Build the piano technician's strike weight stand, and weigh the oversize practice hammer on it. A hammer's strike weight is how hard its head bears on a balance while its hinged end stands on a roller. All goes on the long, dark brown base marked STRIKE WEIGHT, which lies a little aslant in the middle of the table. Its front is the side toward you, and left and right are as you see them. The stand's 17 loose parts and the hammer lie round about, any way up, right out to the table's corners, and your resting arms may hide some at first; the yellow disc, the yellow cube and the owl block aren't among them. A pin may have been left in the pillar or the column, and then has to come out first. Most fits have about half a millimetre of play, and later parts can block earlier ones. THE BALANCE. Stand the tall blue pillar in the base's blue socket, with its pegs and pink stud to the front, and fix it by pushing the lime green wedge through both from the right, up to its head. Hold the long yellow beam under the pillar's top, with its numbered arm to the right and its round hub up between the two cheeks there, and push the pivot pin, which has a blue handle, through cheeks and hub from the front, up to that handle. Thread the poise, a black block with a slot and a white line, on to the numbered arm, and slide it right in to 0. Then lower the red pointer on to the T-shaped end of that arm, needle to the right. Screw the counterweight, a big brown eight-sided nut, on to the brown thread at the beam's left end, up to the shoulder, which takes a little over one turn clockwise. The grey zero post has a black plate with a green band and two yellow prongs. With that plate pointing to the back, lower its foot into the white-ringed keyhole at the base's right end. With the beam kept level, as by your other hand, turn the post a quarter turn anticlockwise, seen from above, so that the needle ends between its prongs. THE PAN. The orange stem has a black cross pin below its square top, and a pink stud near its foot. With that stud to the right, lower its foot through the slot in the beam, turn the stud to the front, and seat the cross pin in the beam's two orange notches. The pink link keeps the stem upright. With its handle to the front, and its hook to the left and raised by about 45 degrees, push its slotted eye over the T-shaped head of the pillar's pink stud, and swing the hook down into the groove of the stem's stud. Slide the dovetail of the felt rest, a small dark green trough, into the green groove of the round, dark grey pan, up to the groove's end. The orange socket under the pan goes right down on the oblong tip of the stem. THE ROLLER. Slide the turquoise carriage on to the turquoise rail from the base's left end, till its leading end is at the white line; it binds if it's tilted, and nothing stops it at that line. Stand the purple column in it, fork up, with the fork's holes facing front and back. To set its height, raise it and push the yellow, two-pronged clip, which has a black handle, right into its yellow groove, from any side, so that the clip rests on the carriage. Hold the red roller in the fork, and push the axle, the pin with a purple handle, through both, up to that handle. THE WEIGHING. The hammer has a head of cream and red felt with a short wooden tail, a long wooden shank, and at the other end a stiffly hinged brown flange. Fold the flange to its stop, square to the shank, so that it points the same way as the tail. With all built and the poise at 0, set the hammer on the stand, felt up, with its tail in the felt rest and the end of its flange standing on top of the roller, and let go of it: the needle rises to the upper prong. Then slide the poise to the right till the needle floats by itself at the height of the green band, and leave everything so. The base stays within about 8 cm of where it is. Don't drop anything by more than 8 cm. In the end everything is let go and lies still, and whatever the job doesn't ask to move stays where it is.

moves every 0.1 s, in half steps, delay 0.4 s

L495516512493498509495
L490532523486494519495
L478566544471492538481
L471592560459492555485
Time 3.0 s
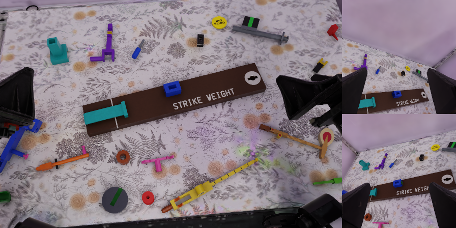C565 R556618324466500594585544530087 L437604316501487599583446492086

L456622566444496567470
L448638564435500575480
L436646549431510574479
L429644534430516570492
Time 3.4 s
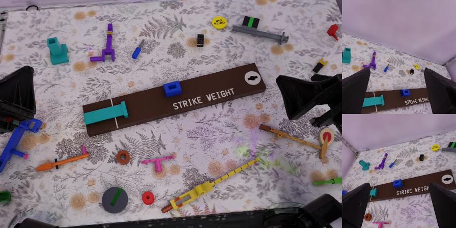C565 R556618324466500594585544530087 L434609320496495600588452501072

L420642515428524562485
L421644503425530556489
L423644487426538544492
L426644478427542536500
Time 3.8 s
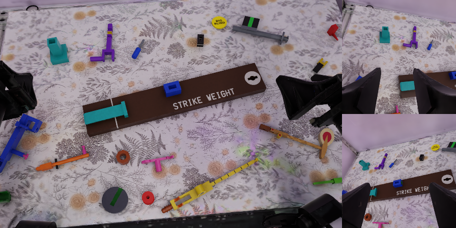C565 R556618324466500594585544530087 L423632331487528595598487517044

L431642466432548522500
L436642456433552512500
L450634452442552501500
L464626453450550494500
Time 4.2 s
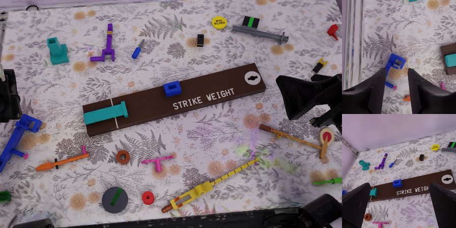C565 R556618324466500594585544530087 L407657331483561577598516509031

L486604471469542491500
L499588488483534490500
L509560507495526494500
L510538523504518496500
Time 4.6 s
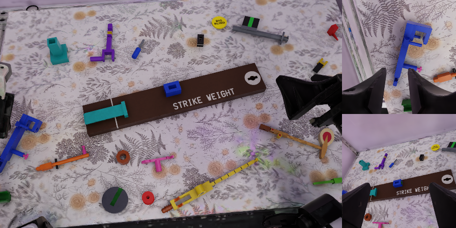C565 R556618324466500594585544530087 L394680324490585552597520486031

L506514527510510497500
L506502523510508497500
L507496517510506497500
L509496513506506497500
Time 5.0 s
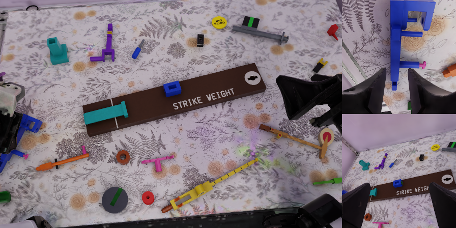C565 R556618324466500594585544530087 L393695320500592539595512471031

L509498511506506497500
L509498509506504497500
L507498507504504496500
L506498505
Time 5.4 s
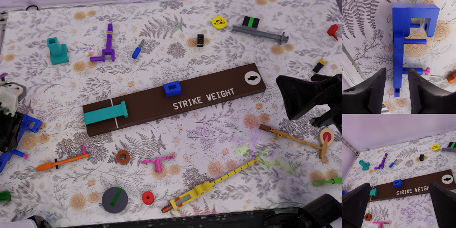C565 R556618324466500594585544530087 L392696322500591541594513469031

L504496504
L502496502
hold
hold
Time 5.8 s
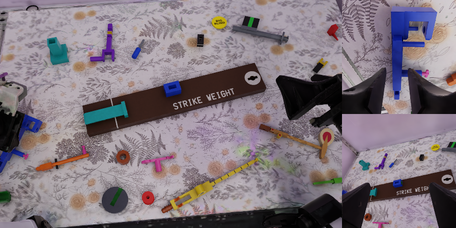C565 R556618324466500594585544530087 L393696322502591542594513468031

hold
L499508508502500502500
L499518514
L499522516504502502500
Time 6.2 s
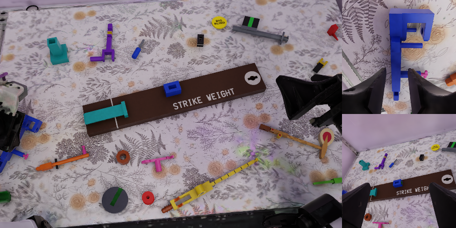C565 R556618324466500594585544530087 L394696323503590543594512468031

L499528512
L499528508
L499526510
L499522508
L499522506
L500520504
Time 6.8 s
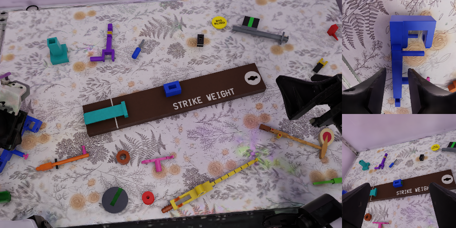C565 R556618324466500594585544530087 L394698325503590544593514467031

L500520504
L500520502
L500516500
L502512498
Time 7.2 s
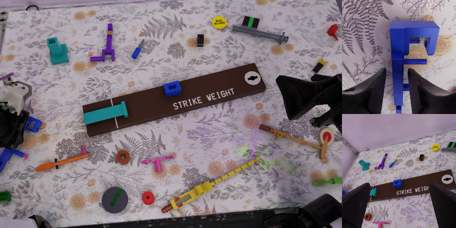C565 R556618324466500594585544530087 L394700326503589545593514466031

L502510498
L502510496
L500510496
L500506496
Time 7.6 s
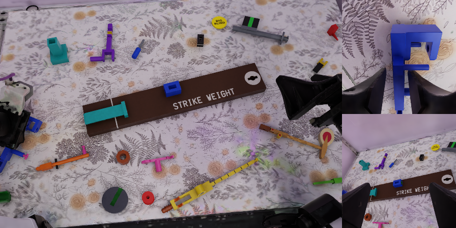C565 R556618324466500594585544530087 L393702327503589545593515466031

L498504498498496500469
L498500500498498500469
L498500498498498502481
L498500498498500502487
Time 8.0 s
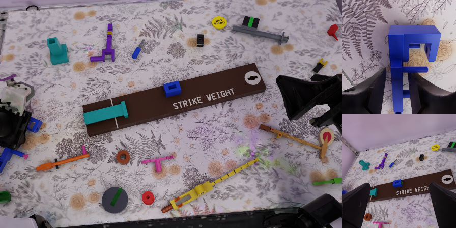C565 R556618324466500594585544530087 L394703327503589545593514466031

L498500500498500502486
L498500498498500502486
hold
hold
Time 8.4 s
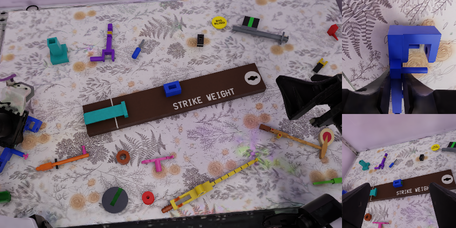C565 R556618324466500594585544530087 L394703327503589545593513467014

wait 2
R480514496492490497486 L498478498
R460528495484482495486 L498456498
R425558483467464485467 L519424518506506503490
R398578473454452480477 L537394539516512503490
R380594449442440475475 L580376575534524505490
R376596429438436473490 L614376592544532504490
R384594420442440475493 L645392591548536498490
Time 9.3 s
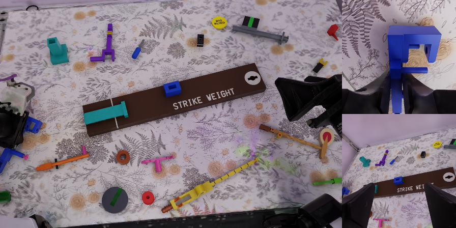C565 R553621324462505592584543532070 L394702326503591542593512466014

R395590419446448475500 L659404588553538493490
R416570453463466485500 L664408578557536487490
R427552486476482494500 L671412567560538481490
R447522511492494505500 L681422542556540475490
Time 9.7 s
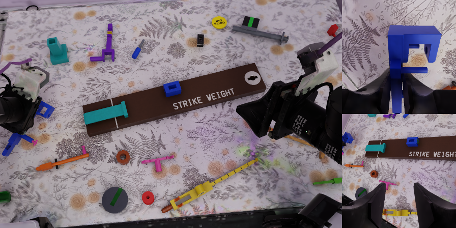C565 R534638318440538570579541545042 L408690335508586550587518454014

R456504522501500510500 L686426528555542469490
R470494518505502512500 L688426508553542462490
R479488512505502510500 L689420494552544458490
R485486507503502510500 L683418474550544454490
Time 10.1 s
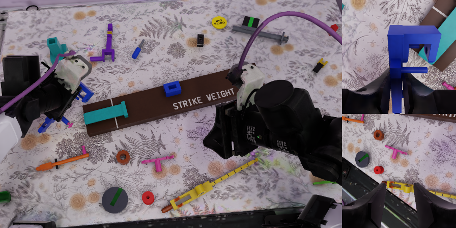C565 R521654311435561545575541551042 L435682345524574563576526440014

R488484505503502508500 L680414459548544452490
R490486503501502508500 L665418444545544450490
R492488503501502506500 L652420435541542449490
R494488503501502506500 L624424438536536451490
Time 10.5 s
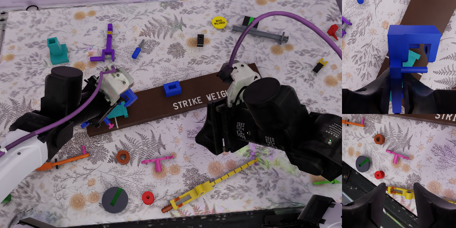C565 R517656313435561545575542551042 L464680342548559565564528428014

R496490502 L603428443532532453490
R498492502 L574432460528524458490
R500496500 L555440473523518464490
L535446489519510471490
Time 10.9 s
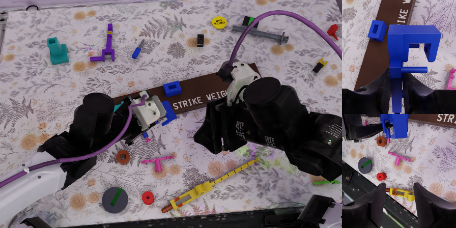C565 R517655314434559546574544551042 L489678331571542557550527418014

L522454498516506479490
L514456503514504483490
L510460505511504487490
L508466503511504489490
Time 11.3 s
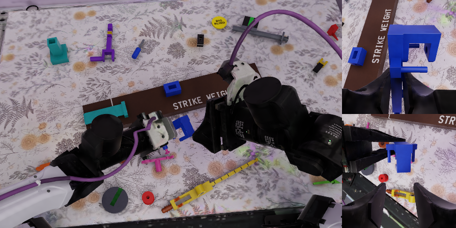C565 R516654314433558546574545550042 L500675323582527551544527414014

L508468501509504489490
L506470503509504491490
L504478500507502493490
L502486500
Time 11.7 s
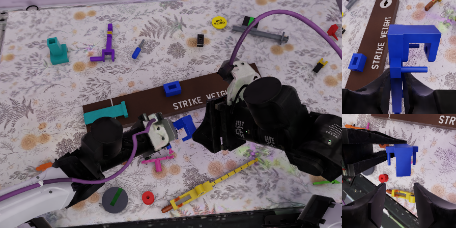C565 R516654314433558546574545550042 L502673323583523551544527415014

L500492500
L498496502
hold
hold
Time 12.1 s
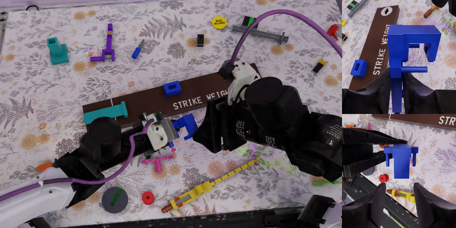C565 R516654314433558547574545551042 L503671323585518550544528415014

hold
R491512509
R483520517
R480524518
R476526520
R478522518
R478514518
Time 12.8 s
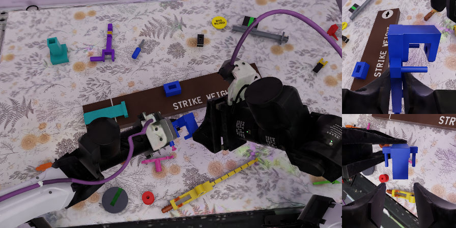C565 R516654314433557547574545551042 L503670323585517550544529415014

R481514516
R483514515
R483516513
R485516511
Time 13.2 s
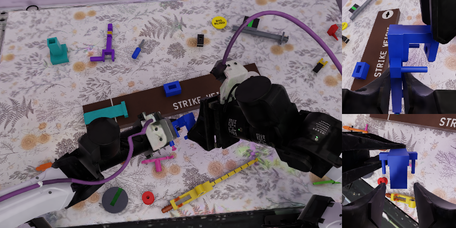C565 R513657316433558546574545550042 L503669323585517550544529415014

R487514511
R491510509
R493508507
R495508506
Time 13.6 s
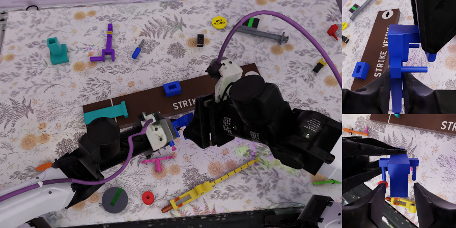C565 R511659317433558546574545551042 L503669323585517550544529415014

R495508506
R497510506
R500506504
R500502502502502502460
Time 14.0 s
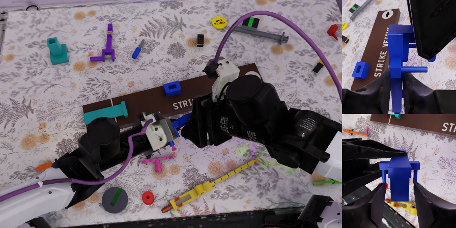C565 R510659318432557546573545551042 L503669323585517550544529415014

R502500502502500502460
R502498502502500502472
R502496502502502500477
R502496500502500500477
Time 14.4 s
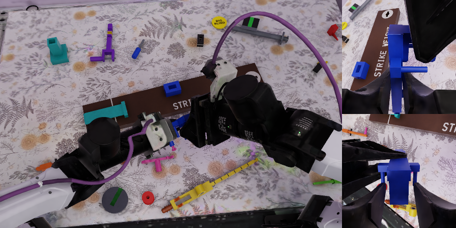C565 R510661318433558546574545551035 L503670323585517550544529415014

R502496500502500500477
R504496502
R502496502
R502496500
R502496500
R502496500
R502496502
R502496500
R502496500
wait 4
L500500500500500502515
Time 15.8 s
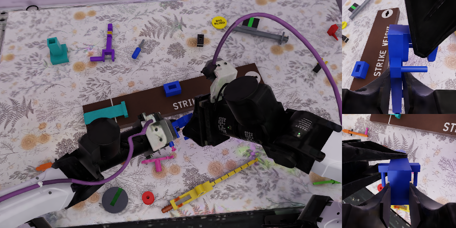C565 R509661318432557546573546551024 L503670323585517550544529415014

L500500500500500502515
L500500500500500502514
hold
R496506498 L500494502
R496506498 L502492502
R496506498 L502492502
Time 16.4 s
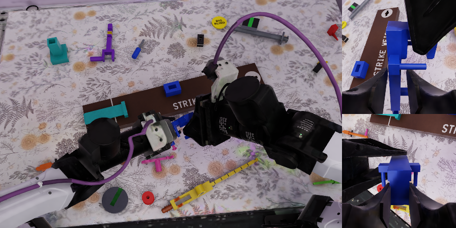C565 R510660319432556547573545551024 L503670323585518550544528415027

R496506498 L502492502
R496506498 L502494502
R496506498 L502494502
R498502498 L502496502
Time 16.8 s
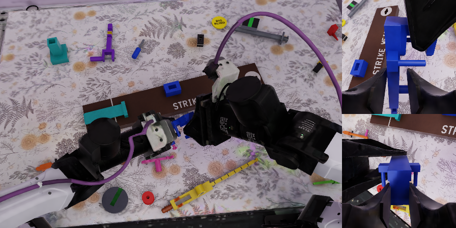C565 R510660319432556548573545551024 L503671323585519550544528415028

hold
hold
hold
hold
hold
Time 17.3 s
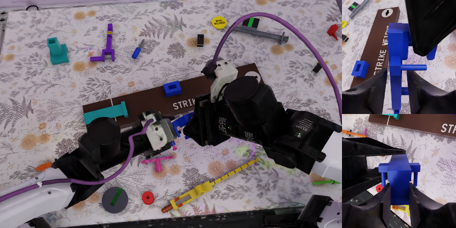C565 R510661319433557547574544551024 L503670323585518550544528415028

hold
hold
L485498493
L469496485
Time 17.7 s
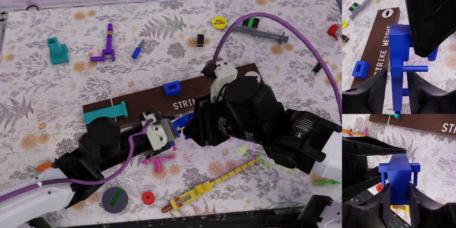C565 R510661318433557547573545551024 L503670323585518550544529415028

L469496485
L464506479
L464524475494500505500
L462532475492500505500
R502502498 L462534477491498507500
R502502500 L468538481491500507500
L475544484491500509500
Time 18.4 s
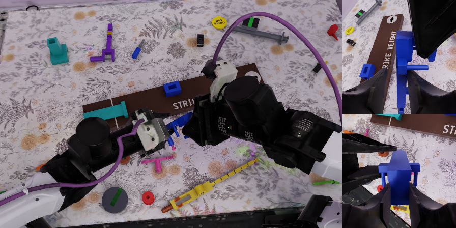C565 R509660318432556547573545552024 L500664322585514550545530416028

R498496504 L478550480489502509500
R498494504 L478550478487502509500
R498494504 L476546476489504507500
R498494504 L478542478489504507500
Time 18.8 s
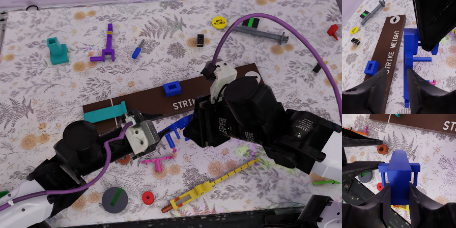C565 R510661318433558546573545551024 L496661321585512552546531417028

R498494504 L484546479489504507500
R498494504 L490548481487504509500
R498494504 L493550483487504509500
R498494504 L493550483489504509500
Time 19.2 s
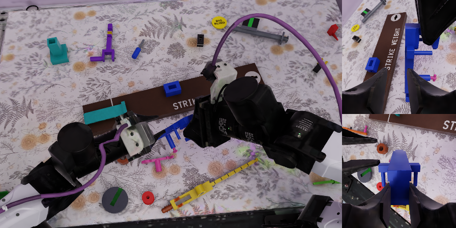C565 R510661318433558545573545551024 L494661320584512552547531417028

R498494504 L493546485489504507500
R498494504 L495544486489504507500
R498496504 L495538488492502505500
R498496502 L497524492494502503500
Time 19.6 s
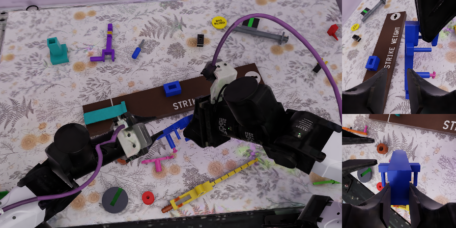C565 R510661318433558546573545551024 L493661320585513552546531417028

L498514496
hold
hold
hold
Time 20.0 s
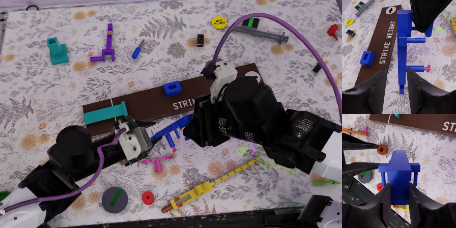C565 R510661318432558546573545551024 L492666318585516550545529415028

R495486516499504494490 L481496492
R491476531497506488490 L464492481
R484462549494510479490 L451490508495496494500
R487466555490512473490 L451488536487494487500
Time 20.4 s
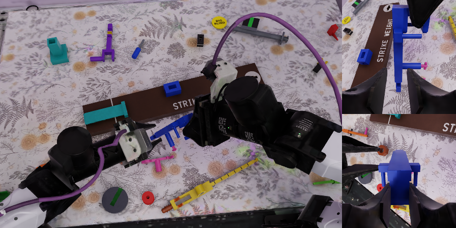C565 R510661318432557546573545551024 L492667317585517550544529415028

R500478552487512467490 L457500558479494484500
R508490551485514463490 L468506566476496480500
R514496549484514458490 L478486568484500475500
R516498550482514454490 L483462577493500469500
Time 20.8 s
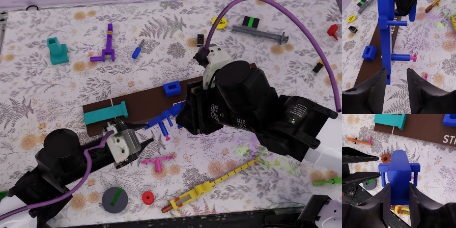C565 R505653324434558549575544550024 L486665318584515552547528416028

R523510532483510460490 L494446564502502474500
R531516539482512454490 L490446565506502474500
R538520547480512448490 L484454565506500476500
R533518541482510454490 L487460555506502480500
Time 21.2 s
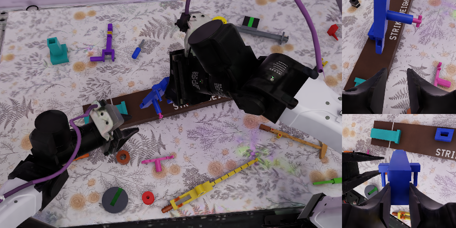C565 R500645334444565551582537544024 L477675328580522556555510417028

R540536548482512450490 L488464551506500482500
R555556539479514444490 L495460540509502485500
R550546528482510452490 L497456534511502489500
R548558526486510459490 L500460528511502491500
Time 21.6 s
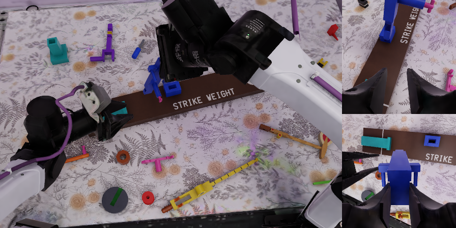C565 R497640344456573552589527538024 L473675336580518557558500419028

R555566511485508463490 L506458521511502493500
R547556514491506469490 L506460519510502495500
R536546523494506475490 L506464519510502497500
R530542521496506480490 L504466518508502497500
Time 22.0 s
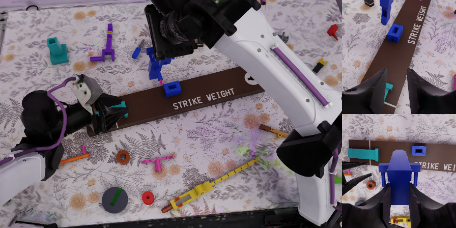C565 R497642353470580551594515532024 L470676340580515558559496419028

R525538516497504484490 L505472516508502497500
R523536510499502488490 L503484508
R519536508501502490490
R522532504501502492490
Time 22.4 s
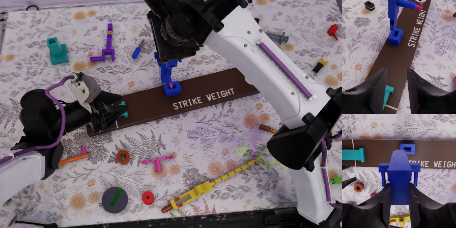C565 R500648356479584550596507529024 L471674341581512557558497419028

R522512502
R522498500
R524498498
R524498496
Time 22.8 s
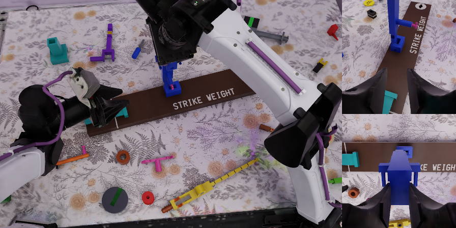C565 R500655358483585549596503528024 L471671343582510557557498418028

R524494496
R527496494499502494490
R529496492499502492490
R529496492499502492490
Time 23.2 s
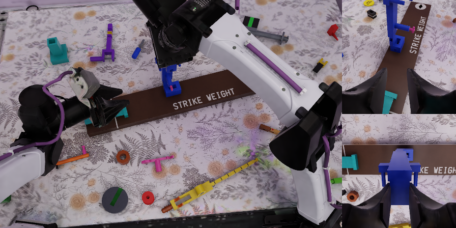C565 R499656359482584551596504528024 L471671343582510557557498418028

R529496492499500494490
R525496492499500494490
R517498491
R506500495
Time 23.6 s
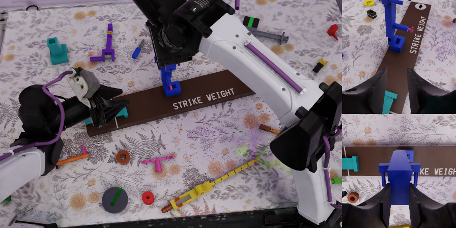C565 R499656359482584552596504527024 L471671343582510557557498418028

R501506494
R498506496
R496504500
R494504499
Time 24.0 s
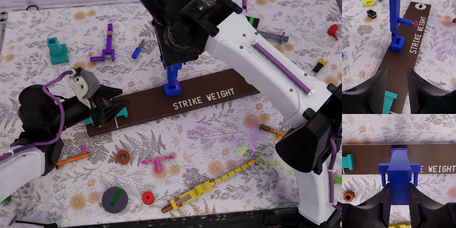C565 R503655359483584552596502527024 L471671343582510557557498418028

R494504499
R494504499
R494504501
R496504502
R496502502
R496502502
R496502502
R496504502496502500490
R494506499492502499490
R494508499492502499490
R497512494492500499490
R501514490492500499490
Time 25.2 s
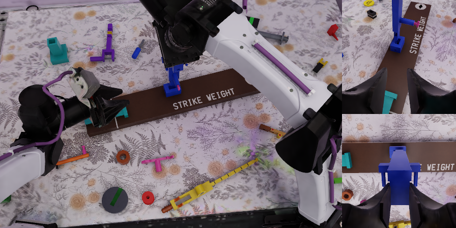C565 R503655358484584551596501527024 L471671343582510557557498418028

R499510492494500501490
R497508492
R497508492
R497508492
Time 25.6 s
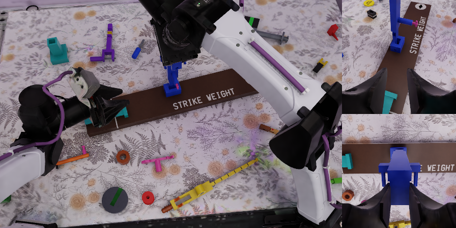C565 R502655359485585551596501527024 L471671343582510557557498418028

R497508494
R499508494
R500506496
R500506498
R502504498
